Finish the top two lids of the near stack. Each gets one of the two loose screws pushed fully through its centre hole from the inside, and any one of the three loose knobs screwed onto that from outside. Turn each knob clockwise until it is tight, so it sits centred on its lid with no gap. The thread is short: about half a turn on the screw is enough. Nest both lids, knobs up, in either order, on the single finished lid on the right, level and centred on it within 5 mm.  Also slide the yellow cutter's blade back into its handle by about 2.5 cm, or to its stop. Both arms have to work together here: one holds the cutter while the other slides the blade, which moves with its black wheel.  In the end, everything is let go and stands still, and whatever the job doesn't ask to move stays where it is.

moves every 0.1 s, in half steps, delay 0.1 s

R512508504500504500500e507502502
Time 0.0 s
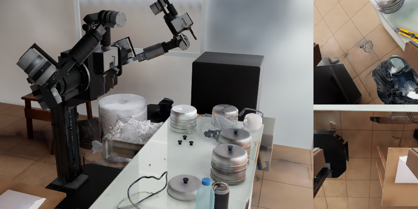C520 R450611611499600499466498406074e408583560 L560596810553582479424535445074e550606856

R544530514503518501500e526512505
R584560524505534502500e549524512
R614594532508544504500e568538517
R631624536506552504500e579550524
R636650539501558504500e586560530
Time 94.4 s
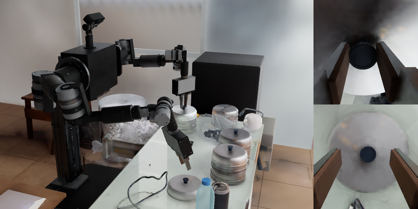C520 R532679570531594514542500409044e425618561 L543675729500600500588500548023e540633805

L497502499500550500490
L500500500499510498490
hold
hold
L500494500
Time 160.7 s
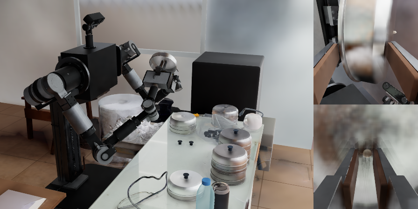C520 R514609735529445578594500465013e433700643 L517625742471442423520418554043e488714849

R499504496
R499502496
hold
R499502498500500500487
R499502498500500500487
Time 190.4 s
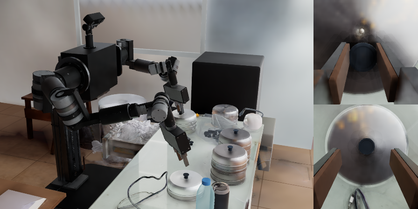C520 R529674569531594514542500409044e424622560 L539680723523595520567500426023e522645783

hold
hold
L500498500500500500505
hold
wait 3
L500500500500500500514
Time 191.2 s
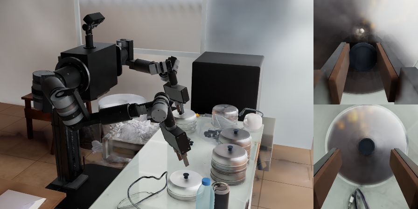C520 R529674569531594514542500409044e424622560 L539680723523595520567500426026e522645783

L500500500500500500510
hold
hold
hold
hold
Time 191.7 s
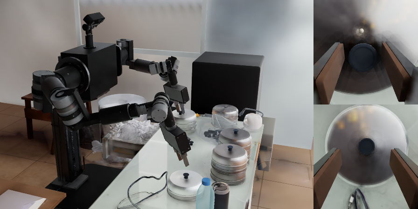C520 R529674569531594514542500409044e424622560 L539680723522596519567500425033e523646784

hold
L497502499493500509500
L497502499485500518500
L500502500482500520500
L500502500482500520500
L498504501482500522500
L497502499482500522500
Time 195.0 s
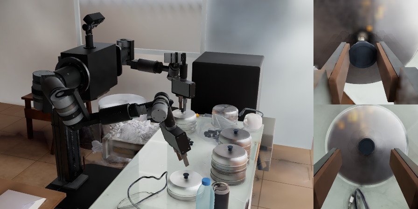C520 R529674569531594514542500409044e424622560 L541678725500600500566500425023e532646796

L503500503
L503502503e510490509
L503502503e511490511
L506498504
L503500501
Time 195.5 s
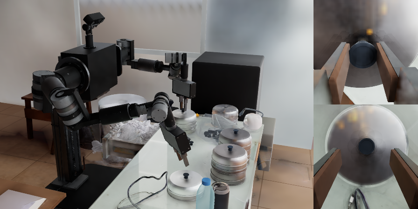C520 R529674569531594514542500409044e424622560 L542678726500600500566500425023e533645797

L500504500
L500506500
L501504502
L501504502
L500504500
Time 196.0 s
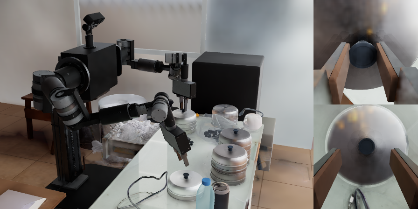C520 R529674569531594514542500409044e424622560 L542679726500600500566500425022e533645798

L500506500
L500504500
hold
hold
hold
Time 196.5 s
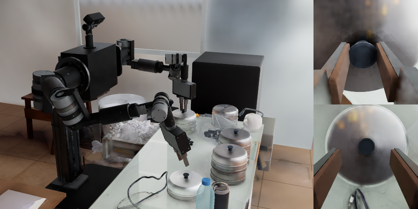C520 R529674569531594514542500409044e424622560 L542679726500600500566500425022e534645798

hold
L499502498500534500490
L501502497500568500490
L502498499499576498490
L502498499499576498490
L502500499500576500490
L500500500500576500490
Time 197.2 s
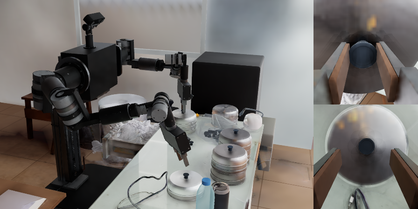C520 R529674569531594514542500409044e424622560 L542680726500600500493500400023e536642800

L500498500500576500490e499496498
L499498498502576499490e496500495
L499502496500576500490
L499500498500576500490
L500498500500576500490
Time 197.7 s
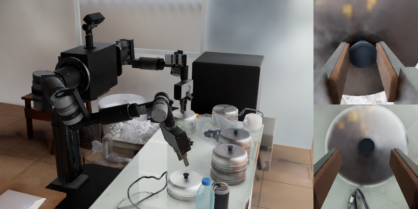C520 R529674569531594514542500409044e424622560 L542680725500600500426500432022e537639801

L500498500500576500490e497506497
L500500500499576498490e493512494
L495502498500576500490
L498500501500576500490
L498500501500576500490
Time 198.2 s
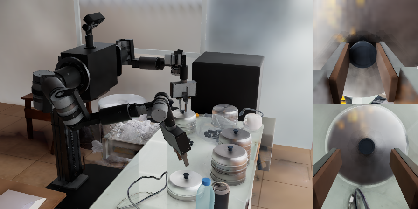C520 R529674569531594514542500409044e424622560 L541680725500600500400500501022e537639801

L498500501500576500490e496510495
L500500500500576500490e493516492
L496502500500576500490
L499500503500576500490
L501500502500576500490
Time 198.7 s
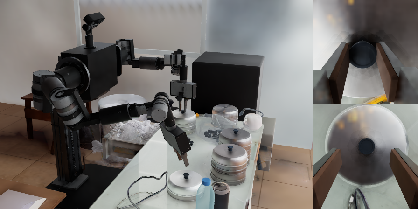C520 R529674569531594514542500409044e424622560 L541680726500600500423500564022e538639802

L501500502500576500490e496512495
L499500503500576500490e493518492
L496504500500576500490
L499502503500576500490
L501500504500576500490
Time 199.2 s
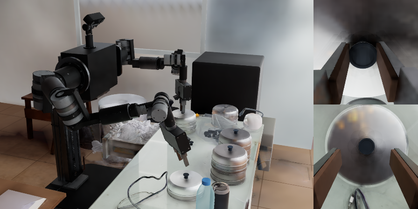C520 R529674569531594514542500409044e424622560 L541680726500600500487500599023e538638802

L501500502500576500490e496510495
L501500502502576499490e493518492
L498502501500576500490
L501500502500576500490
L503500501500576500490
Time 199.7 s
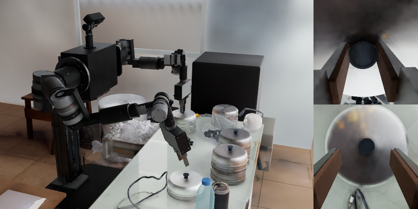C520 R529674569531594514542500409044e424622560 L541680726500600500565500576022e538638803

L503500501500574500490e494512496
L503500501500576500490e493518492
L497504499501576502490
L500500500500540500490
L501500502500508500490
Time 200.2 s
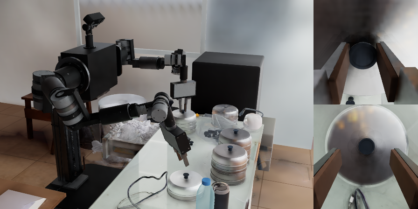C520 R529674569531594514542500409044e424622560 L542680727500600500595500531023e538638803

hold
hold
hold
L500494500
L500488500
L500490500
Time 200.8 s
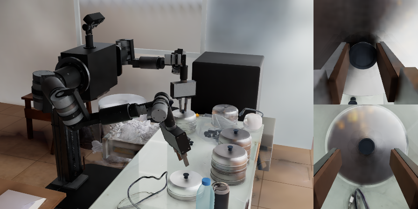C520 R529674569531594514542500409044e424622560 L542679727500600500595500531023e539638803

hold
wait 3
L500504500
L500510500
L500508500500498500524
L500502500500498500524
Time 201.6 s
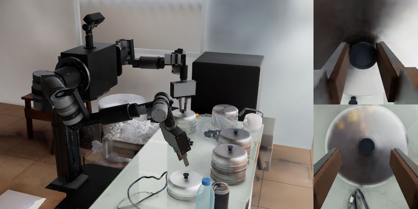C520 R529674569531594514542500409044e424622560 L542680727500600500595500531031e539637803

L500500500500500500514
hold
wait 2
L500476500
L500450500
L501430497
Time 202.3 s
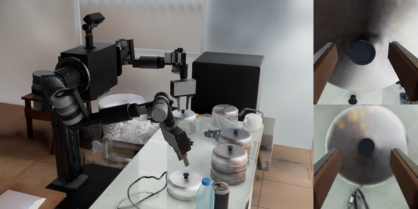C520 R529674569531594514542500409044e424622560 L542675727500600500595500531045e538635802

L501422497e496454482
L499454498499458498500e492484484
L499488498500418500500
L500500500500410500500
L500500500500408500500
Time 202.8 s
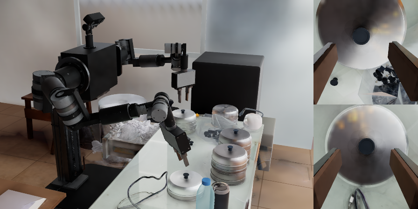C520 R529674569531594514542500409044e424622560 L542665727500600500561500579045e537632798

L497500499500408500500
L497502499500408500500
L499502498498408501500
L499500498498408501500
L498500501500408500500e496506495
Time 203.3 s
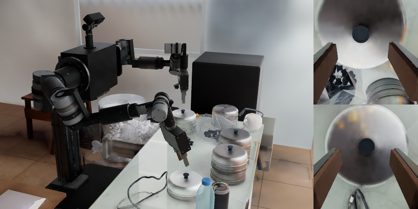C520 R529674569531594514542500409044e424622560 L542665727500600500475500597045e534637795

L498502501500408500500e497504497
L500500500500408500500
L499500498500410500500
L499500498500410500500
L497502499498408501500
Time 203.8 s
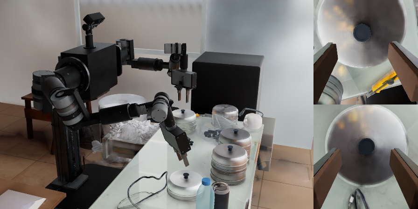C520 R529674569531594514542500409044e424622560 L542665727501600500413501549045e531639793

L497502499498408501500e497506497
L497502499501408502500e499500498
L503498501500408500500
L500500500500408500500
L497502499500408500500
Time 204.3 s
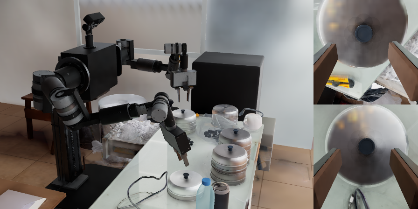C520 R529674569531594514542500409044e424622560 L542665727501600500408500461045e529642790

L497502499500410500500
L497500499501450502500e500500500
L497500499498492501500e510492509
hold
hold
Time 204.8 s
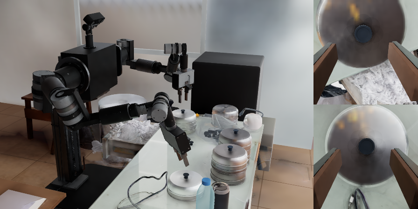C520 R529674569531594514542500409044e424622560 L541665727501600499430500429045e527644789

hold
L507504506500494500500e504500505
L524514523500484500500e516510526
L543526546498470501500e532522552
L557538566496458500500e542534578
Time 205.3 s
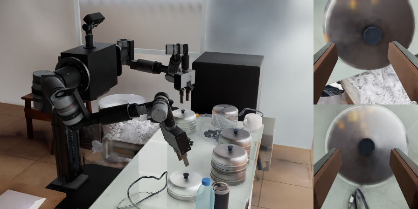C520 R529674569531594514542500409044e424622560 L546668732500600499440499420045e531647796

L564550585496452500500e545542598
L562562603498448501500e543546614
L553568613501444502500e537548623
L543568614503446501500e527544622
L531566612503452501500e516540618
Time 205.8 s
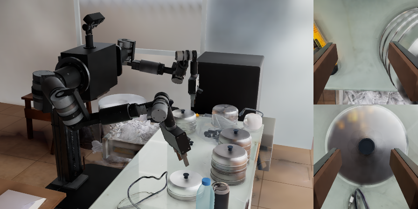C520 R529674569531594514542500409044e424622560 L561684758501600498486498401045e540657822

L518558600503458503500e509534603
L510546577503468503500e502524580
L504528545503482501500e500514547
L501510519502494499500e500506517
hold
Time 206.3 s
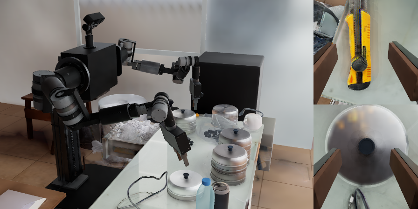C520 R529674569531594514542500409044e425622560 L564693775500600500510500400045e542663841

hold
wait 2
R509500514e508500505
R529500549e530498519
R552500600503500501500e557496538
R569498649503500503500e583494563
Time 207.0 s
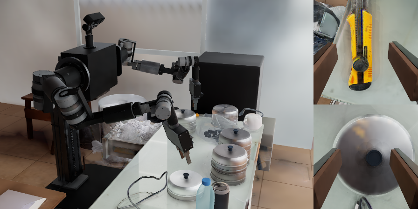C520 R537674584530594515541502409044e435621569 L563693775500600500510500400045e542663841

R578496691e600492584
R577492728501498504500e608488607
R564490758e610482630
R548488777e601480644
R525488783e589478657
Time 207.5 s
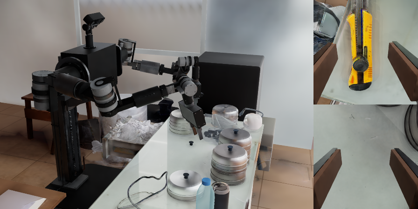C520 R553672642528595516541503409044e457618595 L563693775500600500510500400045e542663841

R501488782e574476664
R478490771497498499500e555476665
R462492747497498497500e537478657
R452496714497498497500e522480639
R449498673497498497500e511484615
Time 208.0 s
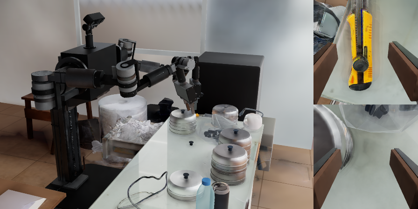C520 R546670714530594514541501409044e471612634 L563693775500600500510500400045e542663841

R456498628e504490584
R472500573499498498500e500494547
R490500525e499498513
R500500504
hold
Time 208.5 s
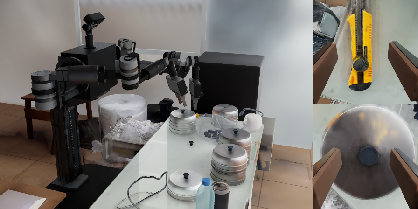C520 R541670727531594514542500409044e472612647 L563693775500600500510500400045e542663841

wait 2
R501520497e502512493
R502562495e502536489
R502570495e502542489
R499536498e500522496
R500508500
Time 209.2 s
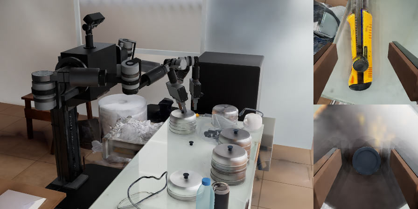C520 R542680726531594514542500409044e472616646 L563693775500600500510500400045e542663841

hold
hold
hold
R500500500500500500460
R500500500500500500460
R500500500500500500478
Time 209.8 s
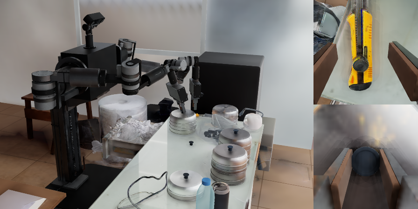C520 R542680726531594514542500409023e472616646 L563693775500600500510500400045e542663841

R500500500500500500478
R500500500500500500478
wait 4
R500492500
R500486500
R499472498
R498462494
R497454493
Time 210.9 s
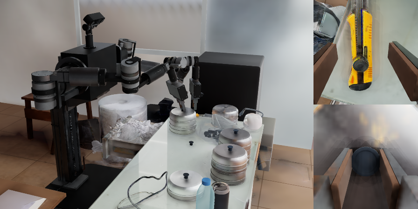C520 R542675726530594514542500409023e472614646 L563693775500600500510500400045e542663841

R497448493
R497446493
R499446492
R500468496
R500492500
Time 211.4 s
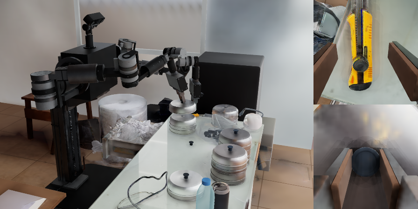C520 R541663724531594514542500409023e471607644 L563693775500600500510500400045e542663841

hold
hold
R504500488e500500489
R512498459e500500466
R522496417e497502435
R528496376e491502407
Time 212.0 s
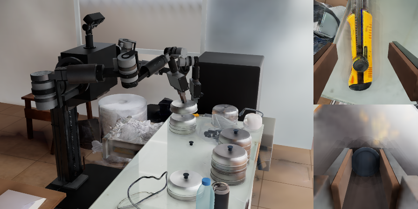C520 R544662711531594514542500409023e469607632 L563693775500600500510500400045e542663841

R529498344e482502383
R523500316e471504366
R512500293e455506352
R498500277e438506346
R478504271e422508348
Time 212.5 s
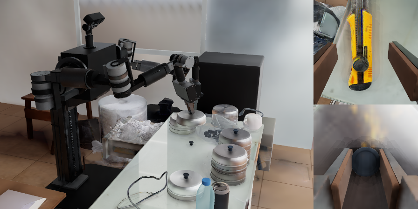C520 R547662658531594514542500409023e457608598 L563693775500600500510500400045e542663841

R459506272e406508352
R443506280e393508363
R429508294e386508378
R421508316e384508396
R417508341e387506414
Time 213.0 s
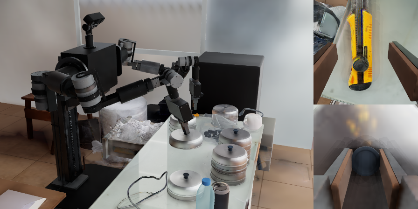C520 R529664605531594514542500409023e432610567 L563693775500600500510500400045e542663841

R419508368e395506430
R429506396e410506448
R447504426e434504465
R467504459e459502481
R488502485e482502492
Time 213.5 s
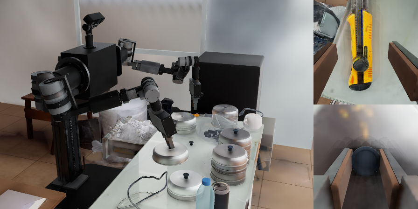C520 R516665585531594514542500409023e414611555 L563693775500600500510500400045e542663841

hold
hold
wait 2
R508502493e504502500
R532508477e521506509
R557518459e539510518
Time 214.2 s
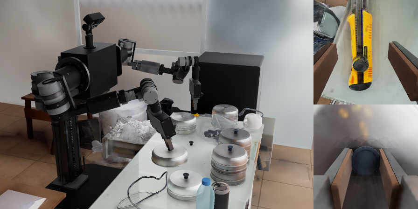C520 R520666581531594514542500409023e417612556 L563693775500600500510500400045e542663841

R567526449e550514524
R562532449e548516527
R548534458e541514523
R529524474e525510514
R512510491e508504505
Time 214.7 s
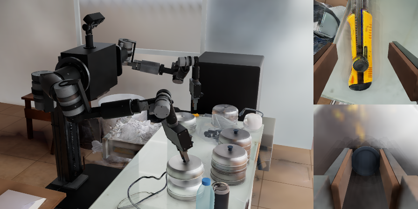C520 R532673570531594514542500409023e426615561 L563693775500600500510500400045e542663841

R502502499
hold
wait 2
R500514500e497508497
R499544498e494522496
R497552499e494526496
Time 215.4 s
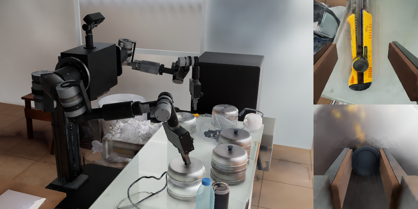C520 R533679570531594514542500409023e426617561 L563693775500600500510500400045e542663841

R498528501e497514497
R500506500
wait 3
R500502500
R500504500
R500504500
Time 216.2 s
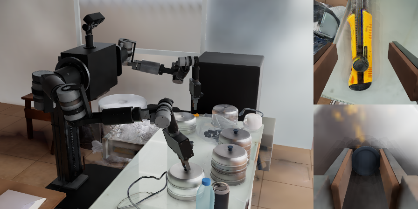C520 R533681570531594514542500409023e426619561 L563693775500600500510500400045e542663841

R500506500
R500506500
R500504500
R500504500
R498506501
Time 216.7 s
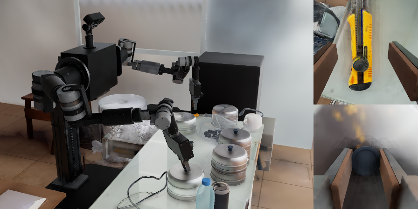C520 R533682570531594514542500409023e426620561 L563693775500600500510500400045e542663841

R498506501
R500504500
R500504500
R500504500
R500504500
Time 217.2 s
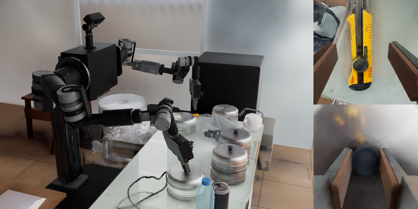C520 R533683570531594514542500409023e426620561 L563693775500600500510500400045e542663841

hold
R500504500
R500504500
R500504500
R500504500
